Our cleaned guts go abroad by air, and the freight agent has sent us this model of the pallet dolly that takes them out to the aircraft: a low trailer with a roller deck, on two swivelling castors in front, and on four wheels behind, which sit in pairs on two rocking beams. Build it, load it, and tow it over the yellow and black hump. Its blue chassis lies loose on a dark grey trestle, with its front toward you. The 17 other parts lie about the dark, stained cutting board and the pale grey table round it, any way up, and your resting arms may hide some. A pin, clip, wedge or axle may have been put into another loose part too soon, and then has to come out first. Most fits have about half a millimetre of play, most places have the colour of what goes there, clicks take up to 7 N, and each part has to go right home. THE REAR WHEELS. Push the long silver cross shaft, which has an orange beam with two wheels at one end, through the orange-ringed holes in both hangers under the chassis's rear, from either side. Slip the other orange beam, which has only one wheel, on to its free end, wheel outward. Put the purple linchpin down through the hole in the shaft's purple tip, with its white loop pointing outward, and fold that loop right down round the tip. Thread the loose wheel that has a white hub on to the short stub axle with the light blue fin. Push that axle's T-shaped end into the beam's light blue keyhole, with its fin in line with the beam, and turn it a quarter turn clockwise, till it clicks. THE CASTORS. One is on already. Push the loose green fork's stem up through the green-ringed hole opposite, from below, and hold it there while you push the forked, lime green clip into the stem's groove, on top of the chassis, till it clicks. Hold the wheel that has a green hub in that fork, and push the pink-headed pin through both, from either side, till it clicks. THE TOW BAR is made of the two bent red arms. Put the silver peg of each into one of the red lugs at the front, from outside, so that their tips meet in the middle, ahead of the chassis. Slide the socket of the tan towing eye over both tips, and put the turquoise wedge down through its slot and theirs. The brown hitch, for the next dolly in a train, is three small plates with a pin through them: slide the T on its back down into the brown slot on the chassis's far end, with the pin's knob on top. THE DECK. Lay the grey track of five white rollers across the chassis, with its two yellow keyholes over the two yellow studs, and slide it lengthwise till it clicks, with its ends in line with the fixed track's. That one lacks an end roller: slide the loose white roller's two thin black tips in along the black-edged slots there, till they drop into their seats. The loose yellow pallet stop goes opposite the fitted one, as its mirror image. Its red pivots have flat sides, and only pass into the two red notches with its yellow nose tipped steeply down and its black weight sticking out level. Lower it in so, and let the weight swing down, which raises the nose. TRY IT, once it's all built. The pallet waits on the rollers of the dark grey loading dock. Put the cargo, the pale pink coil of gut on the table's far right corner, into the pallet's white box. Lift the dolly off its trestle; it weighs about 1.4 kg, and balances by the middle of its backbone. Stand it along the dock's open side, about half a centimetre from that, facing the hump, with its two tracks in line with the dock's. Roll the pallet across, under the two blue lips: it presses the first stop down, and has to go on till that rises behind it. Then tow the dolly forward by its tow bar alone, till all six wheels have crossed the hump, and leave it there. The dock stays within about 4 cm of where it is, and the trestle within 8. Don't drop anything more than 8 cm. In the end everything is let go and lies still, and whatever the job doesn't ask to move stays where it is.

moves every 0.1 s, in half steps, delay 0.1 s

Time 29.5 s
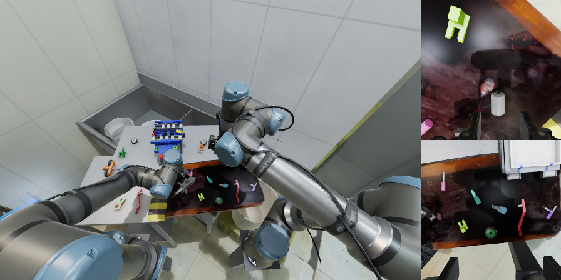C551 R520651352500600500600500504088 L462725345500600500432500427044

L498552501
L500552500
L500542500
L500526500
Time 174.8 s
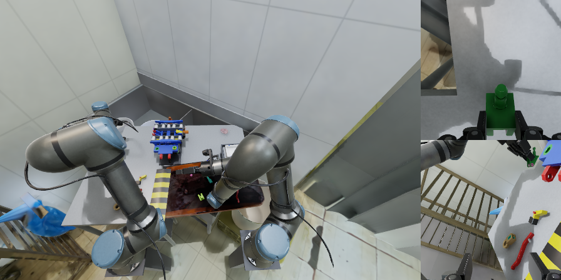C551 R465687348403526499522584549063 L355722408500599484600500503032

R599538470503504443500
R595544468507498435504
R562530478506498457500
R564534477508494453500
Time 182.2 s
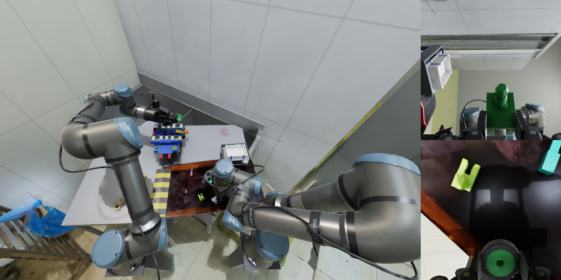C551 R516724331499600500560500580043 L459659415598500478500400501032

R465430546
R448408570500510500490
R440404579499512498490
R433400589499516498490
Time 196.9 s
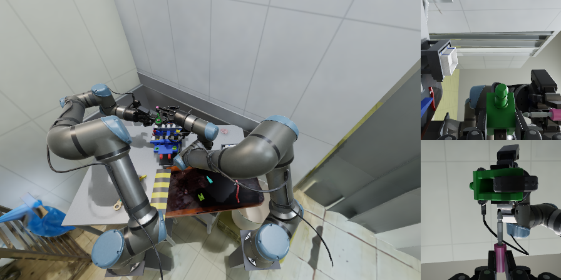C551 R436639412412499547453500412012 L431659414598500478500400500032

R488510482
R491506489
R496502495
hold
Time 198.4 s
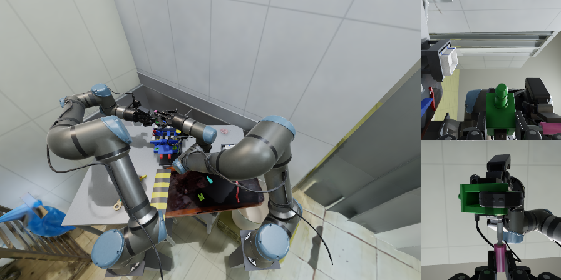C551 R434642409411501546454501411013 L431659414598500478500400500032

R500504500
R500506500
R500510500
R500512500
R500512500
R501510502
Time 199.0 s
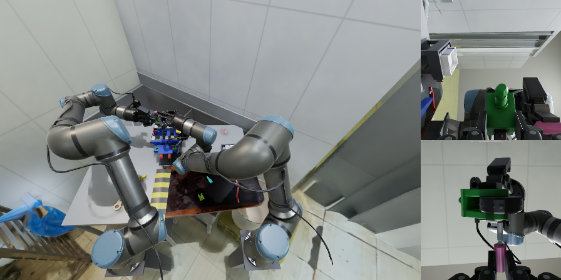C551 R434644409411501546454501411013 L431659414598500478500400500032

R501506502
hold
hold
hold
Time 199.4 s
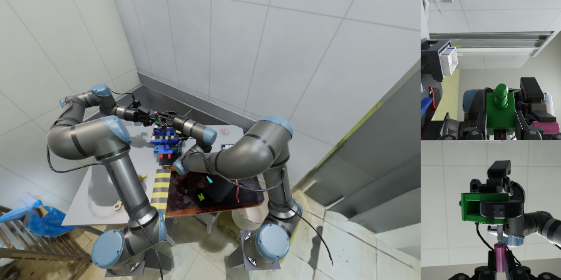C551 R434645409411501546454501411013 L431659414598500478500400500032

R500504500
R500506500
R500512500
R500516500
R500520500
R500518500
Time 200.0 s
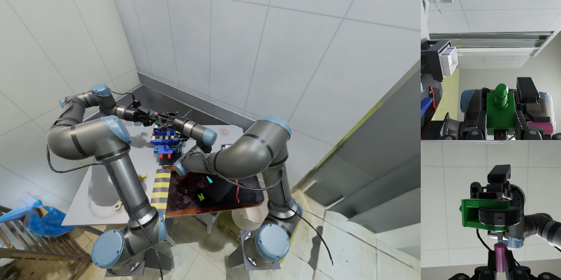C551 R434647409411501546454501411013 L431659414598500478500400500032

R500516500
R500516500
R500512500
R500512500
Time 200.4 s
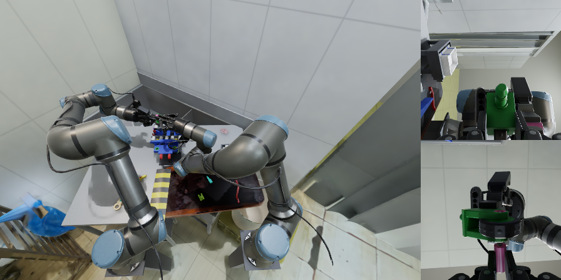C551 R434650409411501546454501411012 L431659414598500478500400500032

R500508500
R500508500
R500504500
R500504500
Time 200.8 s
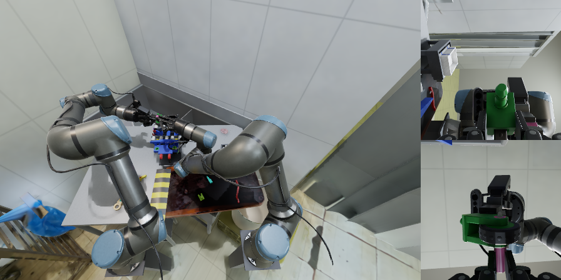C551 R434651409411500546454501411012 L431659414598500478500400500032

R500504500
R500504500
R500504500
R498504501
R498504501
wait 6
R500504500499500498520
R500504500499500498520
R500504500499500498520
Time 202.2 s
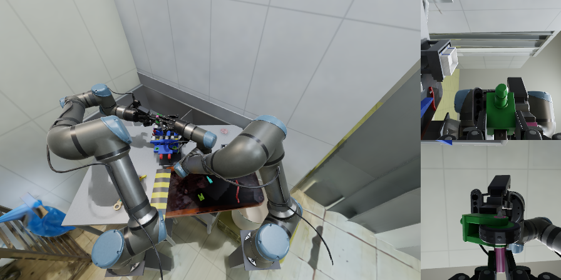C551 R434652409411501546454501411022 L431659414598500478500400501032

R500498500500500500510
R507498497
R515498493
R529496485
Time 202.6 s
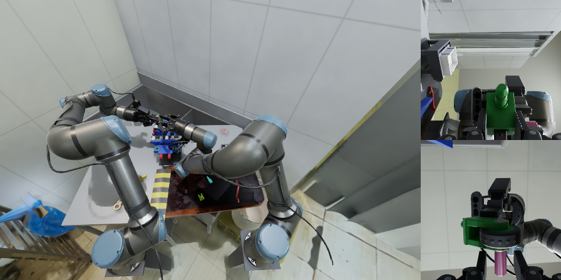C551 R435652409411501546454501411032 L431659414598500478500400501032

R539496479
R535496480 L489492499
R526498484 L478486498
R522500482 L453468489
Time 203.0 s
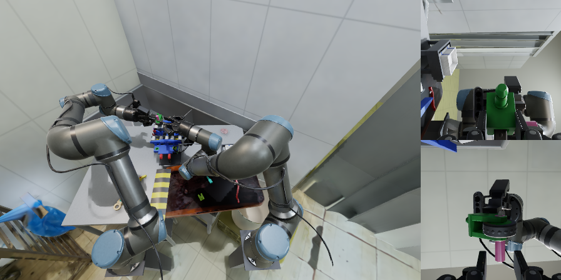C551 R441652406411501546454501411032 L430658414598500478500400500032

R528504477500500497500 L437458482
R547520457503498485500 L444460478
R564534439503496472500 L462470482
R580558418505488455500 L486486488
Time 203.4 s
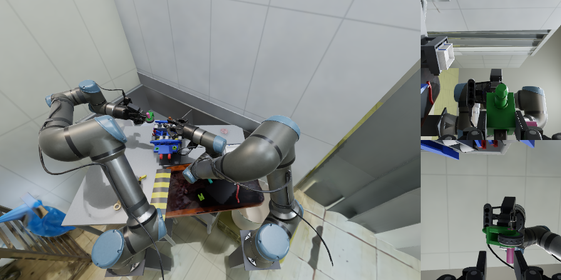C551 R447654400411506546454504411032 L421652411598500478500400501032

R585570408505484445500 L493494495
R589582403504478438507
R587582404503474436507
R586588406500468439507
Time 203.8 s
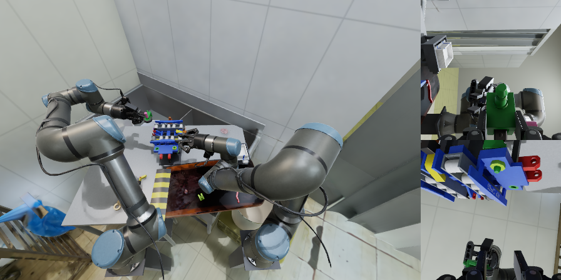C551 R465670382416541535472522407039 L419651410598500478500400500032

R583590405498464440500
R582594404493460447500
R580594405493456449500
R579596406488454456500
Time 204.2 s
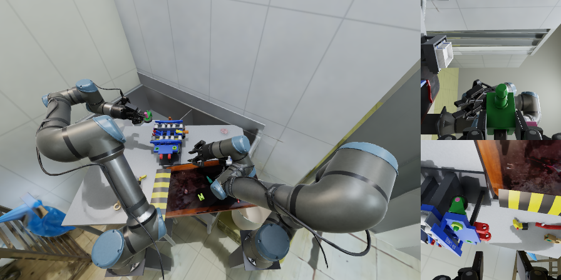C551 R478685366428567517500524403040 L419651410598500478500400500032

R576598406486454460500
R571602407481456467500
R570604408482458471500
R559598420484466480500
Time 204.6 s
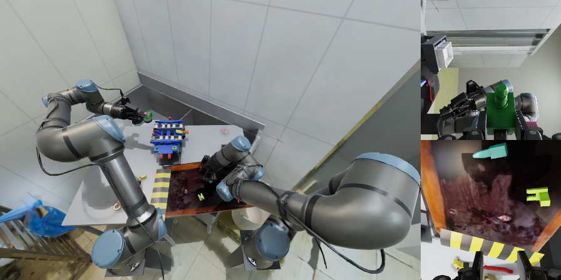C551 R493706347448584488536509407040 L419651410598500478500400500032

R549592430486474486500
R531566452491486492500
R518546468495492497500
R504520486
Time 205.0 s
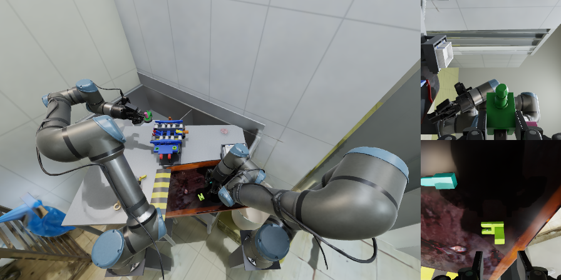C551 R500718338455586477547500412040 L419651410598500478500400500032

R502510493
hold
hold
R492510496
R485518494
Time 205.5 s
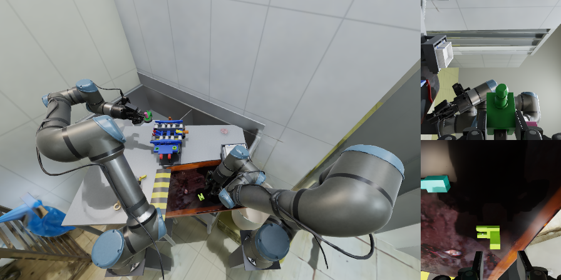C551 R500720337455586476548500412040 L419651410598500478500400500032

R471534490
R466544489
R469546487
R478540489
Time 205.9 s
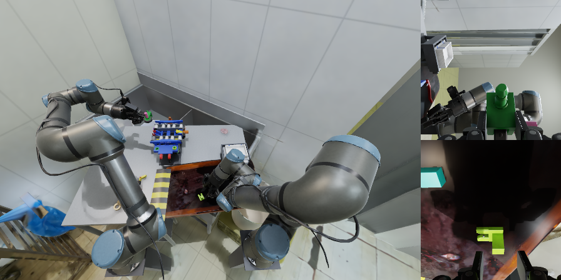C551 R495726335455586476548500412040 L419651410598500478500400500032

R488526492
R493516495
R497506497
R499504498
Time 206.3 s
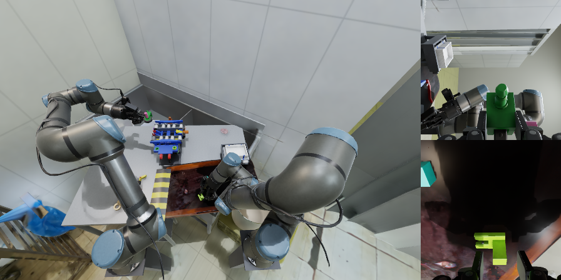C551 R493731334455586476548500412040 L419651410598500478500400500032

R499502498500500500461
R499502498500500500461
R500502500500500500463
R500502500500500500478
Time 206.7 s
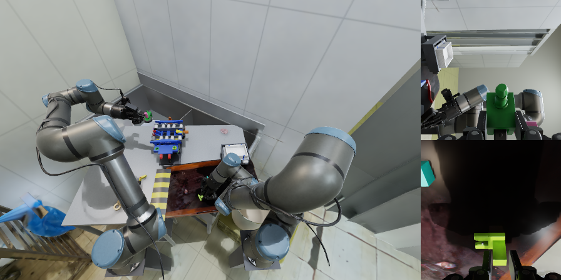C551 R493731334455586476548500412015 L419651410598500478500400500032

R500500500500500500486
R500500500500500500486
R500490500500500500486
R500480500
R500456500
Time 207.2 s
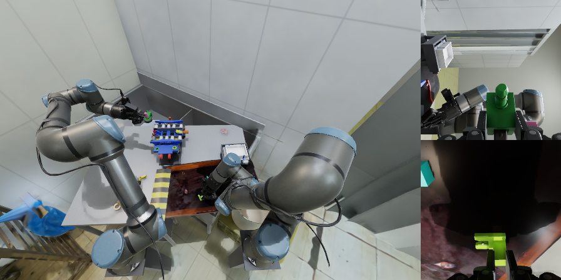C551 R493730334455586476548500412015 L419651410598500478500400500032

R498442501
R497444503
R497460503
R498480501
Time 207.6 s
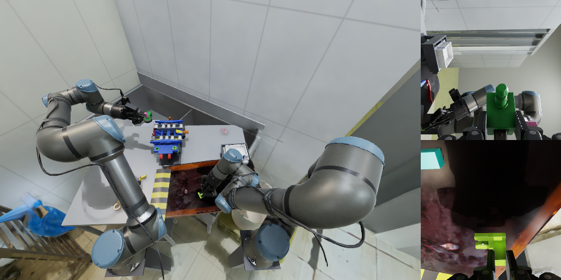C551 R493722334455586476548500412015 L419651410598500478500400500032

R498490501
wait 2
L489508506503496500490
L480518511504494502490
L456542525511486507490
